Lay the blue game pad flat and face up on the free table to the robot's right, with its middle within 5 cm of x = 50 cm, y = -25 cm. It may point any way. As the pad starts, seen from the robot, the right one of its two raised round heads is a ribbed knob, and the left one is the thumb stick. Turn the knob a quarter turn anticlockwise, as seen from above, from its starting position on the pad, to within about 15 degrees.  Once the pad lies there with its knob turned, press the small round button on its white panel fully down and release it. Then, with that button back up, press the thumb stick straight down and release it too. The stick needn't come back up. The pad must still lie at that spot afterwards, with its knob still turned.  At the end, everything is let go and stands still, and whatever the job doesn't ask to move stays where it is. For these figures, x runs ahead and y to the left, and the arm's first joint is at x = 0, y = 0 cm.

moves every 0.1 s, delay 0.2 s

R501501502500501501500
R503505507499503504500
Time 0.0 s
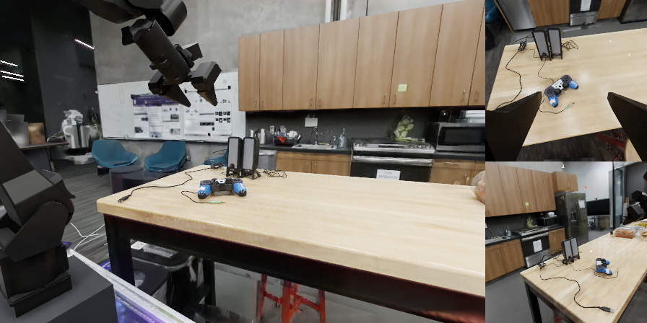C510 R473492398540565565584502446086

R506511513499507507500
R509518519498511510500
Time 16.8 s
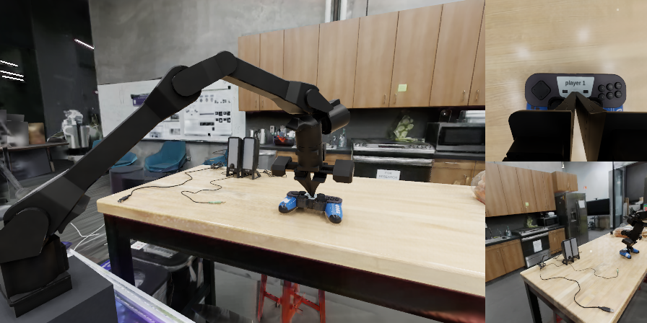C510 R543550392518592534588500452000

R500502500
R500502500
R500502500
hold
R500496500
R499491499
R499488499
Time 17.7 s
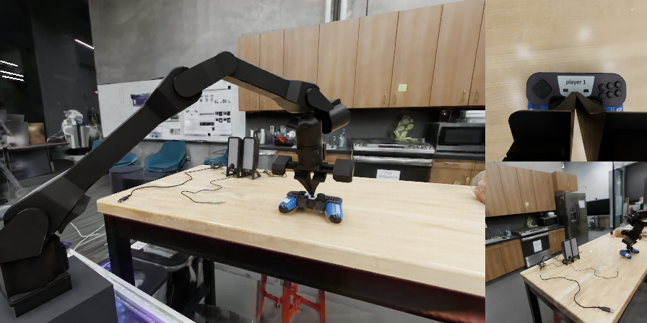C510 R542550392517593533588501452000

R494489500
R492494500
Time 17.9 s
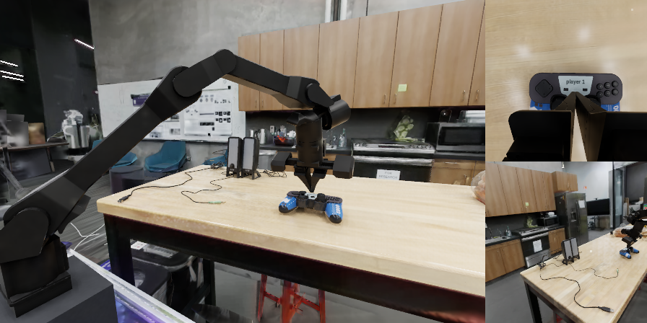C510 R542547392517593533588501452000

R493496501
R495497500
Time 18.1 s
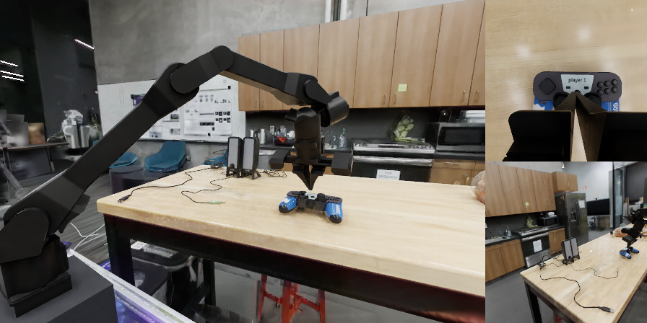C510 R540546392517593533588501452000

R495497500
R495498500
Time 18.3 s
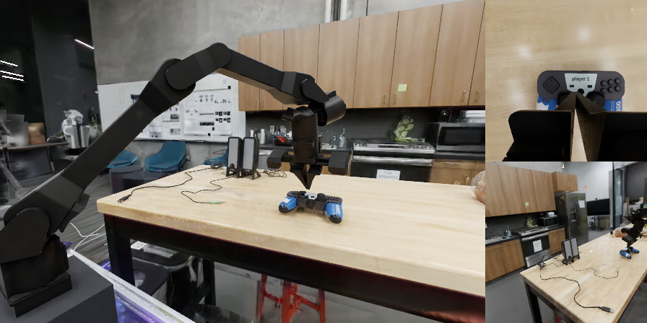C510 R539546392517593533588501452000

R495498501
R496499500
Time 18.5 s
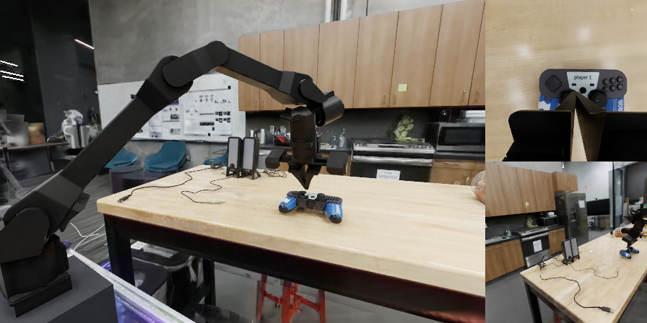C510 R538546392518593533588501452000

R496499501
R497498500
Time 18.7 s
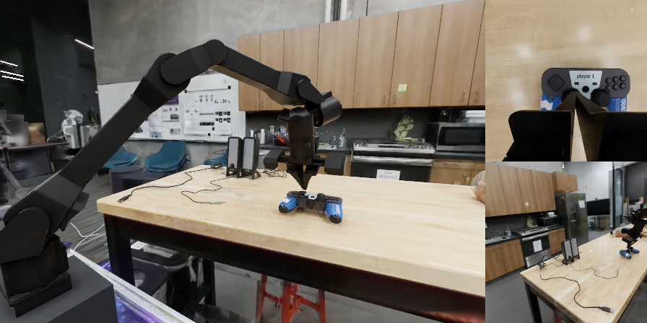C510 R537546392517593533588501452000

R498500500
R500501500
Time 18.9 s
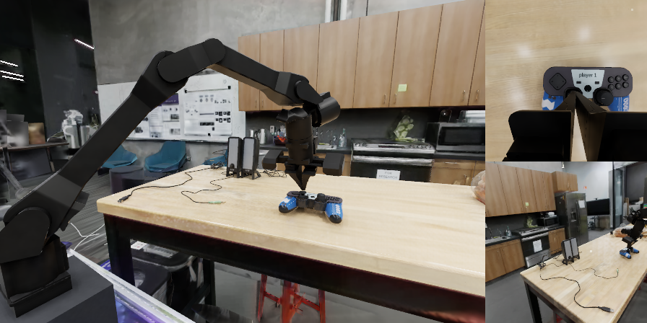C510 R536546392517593533588501452000

R500502500
R500502500
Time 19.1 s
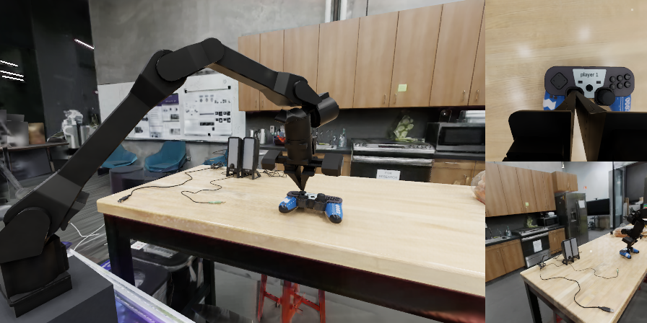C510 R536547392518593533588501452000

R500503500
hold
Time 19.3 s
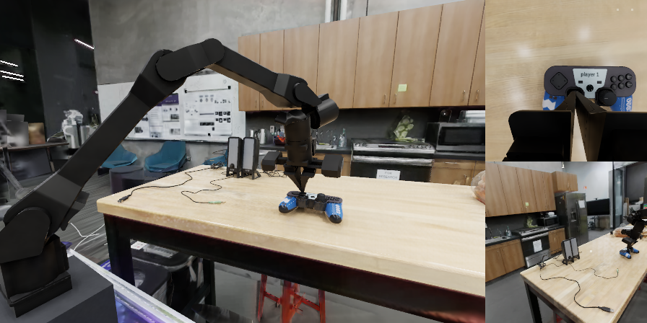C510 R536547392518593533588500452000

hold
hold
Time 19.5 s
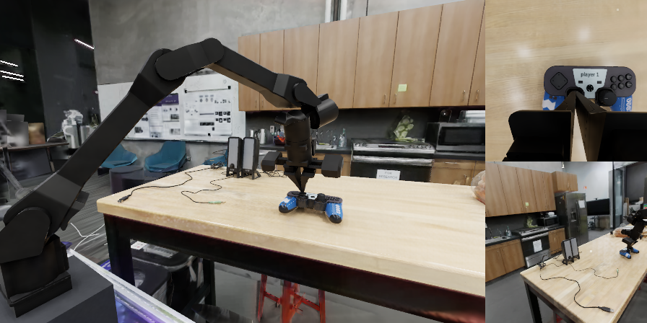C510 R536547392518592534588500452000

hold
hold
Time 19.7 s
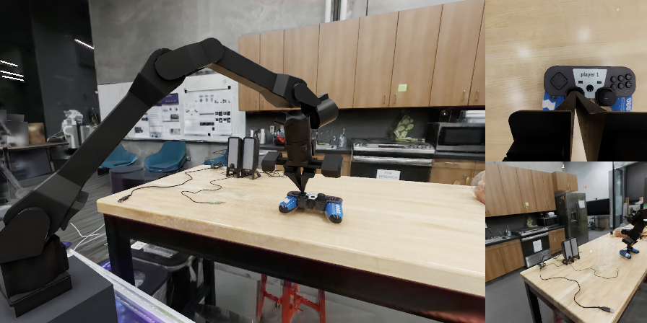C510 R536547392518592534588500452000

R500495500
R499489500
R499486499500500501540
R499483499501500500540
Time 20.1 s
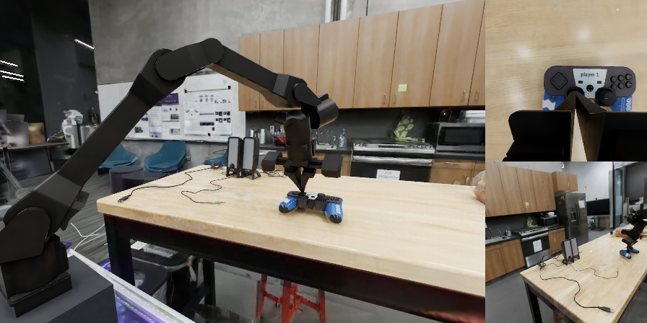C510 R536547392517593533588501452000

R497484498501500499540
R495485497500500499540
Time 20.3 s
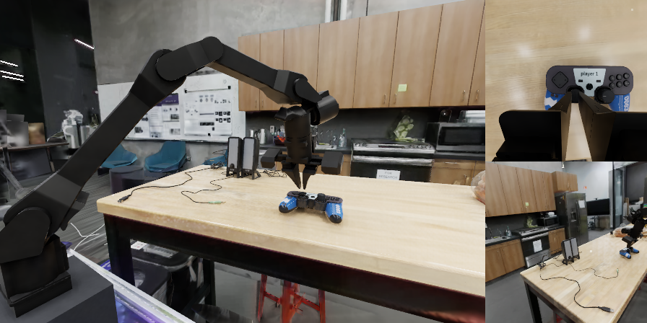C510 R536544392517593533588501452030

R494485496500500500539
R493485497500500500527
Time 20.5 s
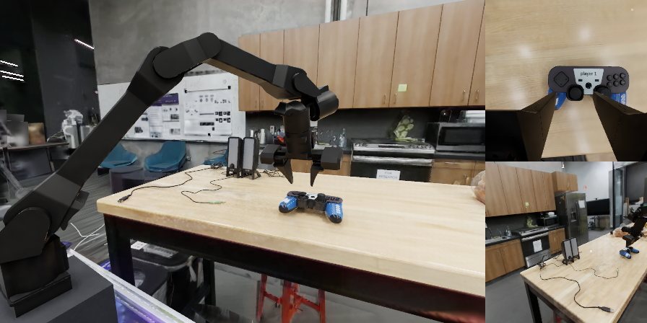C510 R535542391517593533588501452059

R494485497501500499505
R494485496
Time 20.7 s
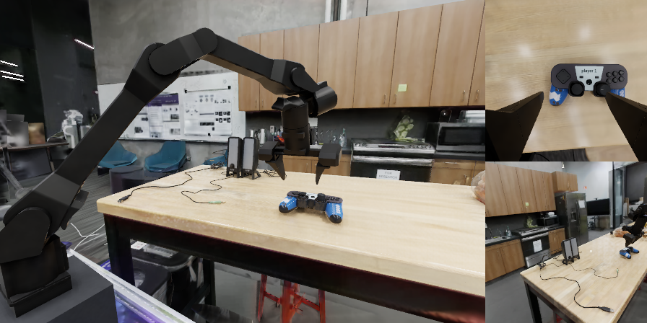C510 R533539390517593533588501452088

R494485496
R494486496
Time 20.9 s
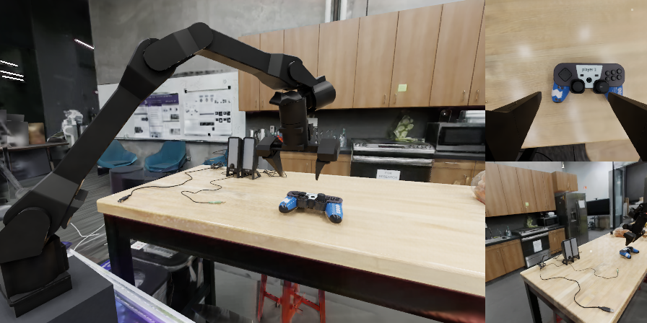C510 R532537390517593533588501452085

R496491497
R498495499
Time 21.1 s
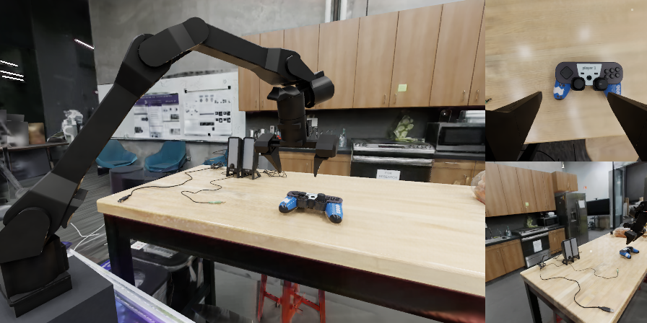C510 R531534389517593533588501452085

R500497500
R500497500
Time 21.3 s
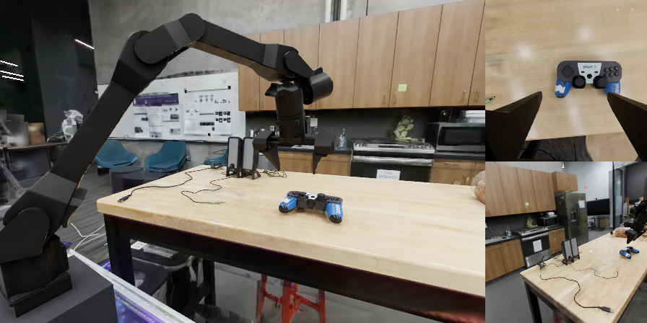C510 R531534388517593533588501452085

R501497500
R500498500
R500498500
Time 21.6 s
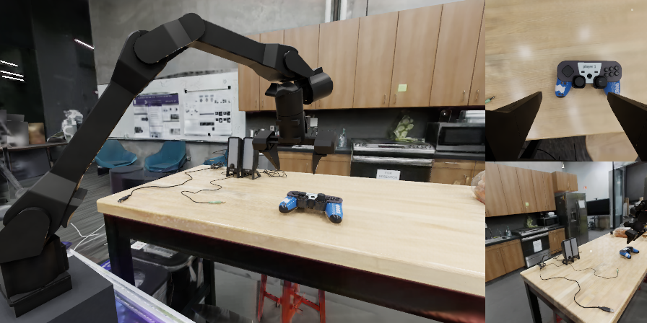C510 R531533388518593534588501452085

hold
hold
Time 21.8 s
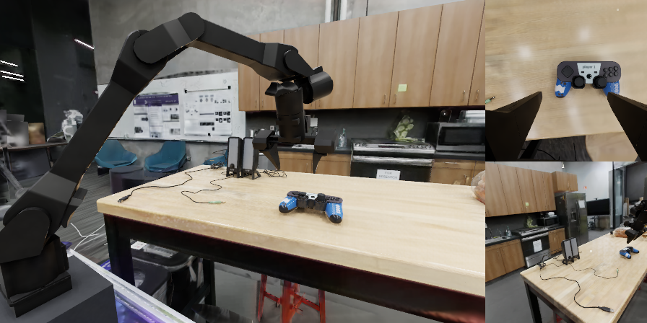C510 R531533388518592534588501452085

hold
hold
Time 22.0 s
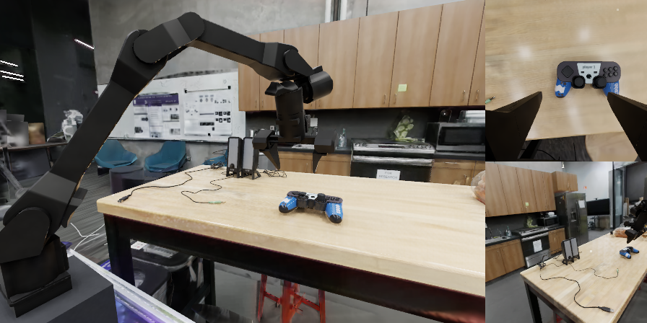C510 R531533388518592534588501452085

hold
hold
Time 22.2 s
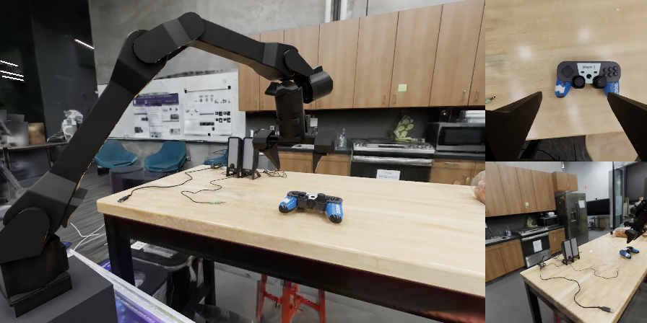C510 R531533388518592534588501452085

hold
hold
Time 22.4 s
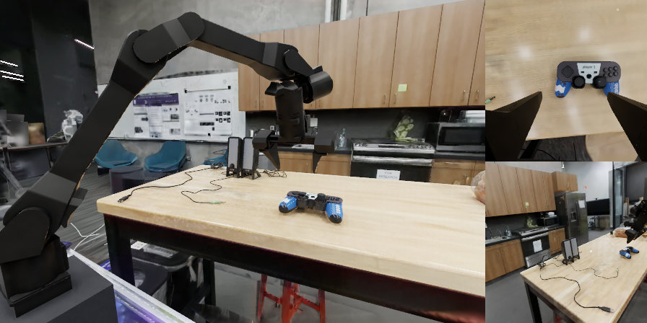C510 R531533388518592534588501452085

hold
hold
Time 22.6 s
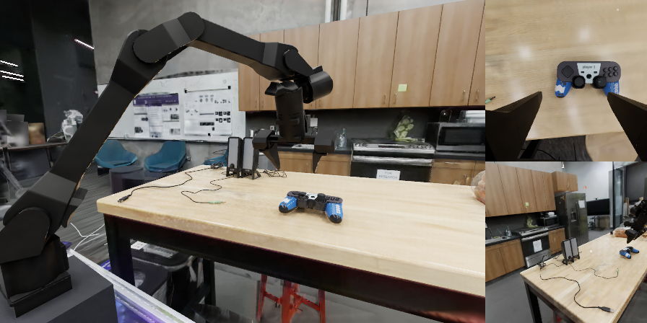C510 R531533388518592534588501452085

hold
hold
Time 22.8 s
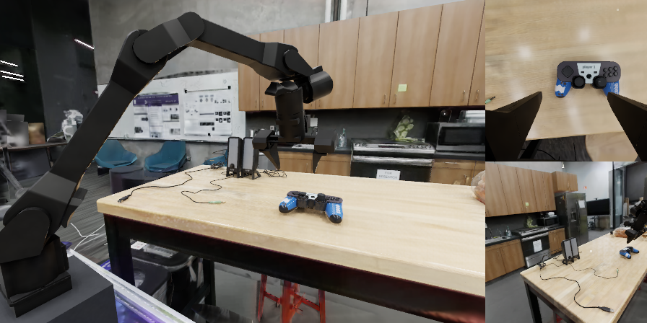C510 R531533388518592534588501452085

hold
hold
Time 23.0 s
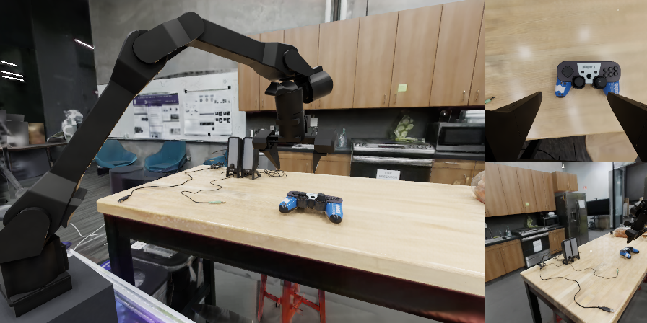C510 R531533388518592534588501452085

done
